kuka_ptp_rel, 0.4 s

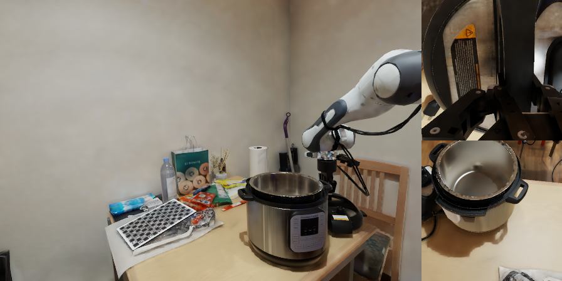R joints -35 51 -2 -78 2 127 -82, 580 -438 106, -4 1 -100, -71 70 3, 30. Camera 150 453 515, 82 -55 -15, -57 -82 -6

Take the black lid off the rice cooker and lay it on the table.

PTP_REL {A1 0.24, A2 1.37, A3 -0.10, A4 0.14, A5 0.05, A6 1.39, A7 0.17}
GRIP(0.6)
